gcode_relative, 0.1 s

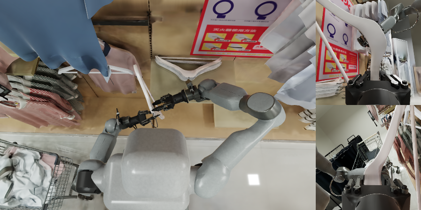R 366 -2 235, -28 92 -26, 84 10 -53, 46. L 367 -29 131, 24 -93 28, -96 -26 -4, 25. Camera -9 -47 1312, 34 2 -94, 2 -100 -1

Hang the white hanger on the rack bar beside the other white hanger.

T1 G91 G1 X-1.0 Y-0.1 Z-0.2 A0.2 B0.3 C0.0 S65.5
T2 G91 G1 X0.0 Y0.0 Z0.0 A0.0 B0.0 C0.0 S0.0
